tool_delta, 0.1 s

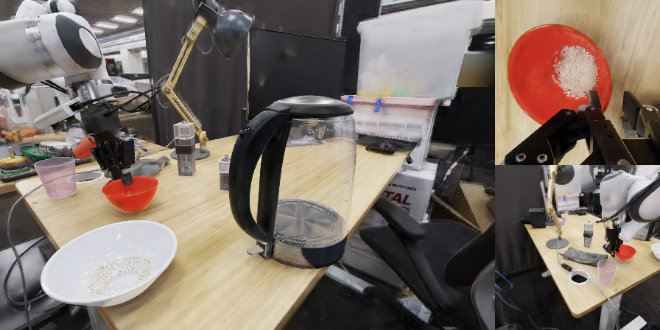R -283 221 519, 25 96 -13, -83 29 47, 30. Camera 268, 1 32 95, 100 -2 0

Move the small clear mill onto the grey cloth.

R490481463499501498499
